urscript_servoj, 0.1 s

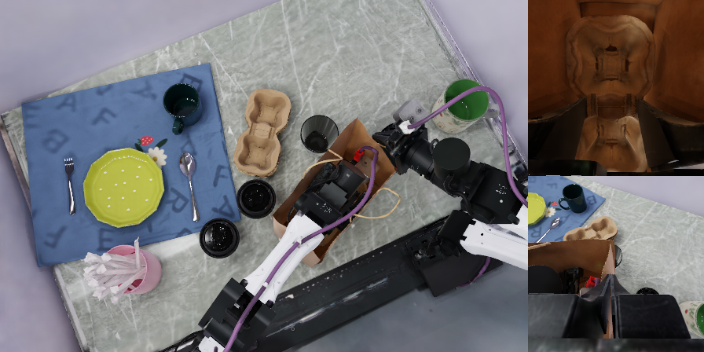R joints 31 48 59 -34 9 4, 247 -179 307, 86 34 -37, 37 -93 0, 3. L joints -63 107 83 -38 1 2, 190 -77 100, 19 -42 -89, -91 -42 1, 70. Camera 66 139 1309, 20 -8 -98, -42 -91 -1
servoj([0.5488, 0.8335, 1.0297, -0.5986, 0.1625, 0.0739]) # right
rq_move(246) # right
servoj([-1.0984, 1.8759, 1.4436, -0.6663, 0.0227, 0.0316]) # left
rq_move(52) # left

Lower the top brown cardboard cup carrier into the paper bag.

servoj([0.5490, 0.8357, 1.0285, -0.6071, 0.1650, 0.0705]) # right
rq_move(250) # right
servoj([-1.0984, 1.8759, 1.4436, -0.6683, 0.0227, 0.0316]) # left
rq_move(85) # left
